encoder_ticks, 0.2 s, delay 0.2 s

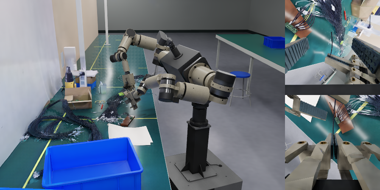R joints 51 84 133 73 -35 50 13, 487 -140 151, -12 27 -96, 37 -88 -30, 2. L joints -50 99 28 -77 -157 13 -64, 531 -116 140, 3 -83 -55, 40 -49 77, 76. Base. Head -21 66. Camera 1044 1627 859, -32 -88 -34, -94 34 0
2629,2999,3565,2880,1650,2618,2199,2,1480,3179,2362,1177,261,2198,1319,76,0,0,2048,1815,2798

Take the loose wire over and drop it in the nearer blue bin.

2629,2999,3565,2880,1650,2618,2199,0,1479,3181,2360,1183,261,2205,1319,35,0,0,2048,1815,2797
